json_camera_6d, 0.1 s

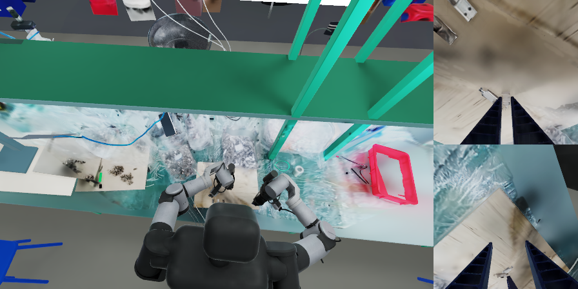R 220 321 1272, -19 51 84, -60 62 -50, 45. L 52 245 1381, 4 39 92, -75 -60 29, 15. Camera 1367, 2 -45 -89
{"right": {"position": [0.220, 0.321, 1.272], "rotation": [0.777, 0.601, -0.189, -0.602, 0.619, -0.505], "gripper": 0.045}, "left": {"position": [0.052, 0.245, 1.381], "rotation": [-0.660, 0.704, -0.263, -0.750, -0.597, 0.286], "gripper": 0.015}}

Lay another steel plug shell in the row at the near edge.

{"right": {"position": [0.220, 0.322, 1.272], "rotation": [0.777, 0.600, -0.189, -0.602, 0.619, -0.504], "gripper": 0.045}, "left": {"position": [0.051, 0.245, 1.382], "rotation": [-0.659, 0.703, -0.267, -0.751, -0.597, 0.282], "gripper": 0.021}}
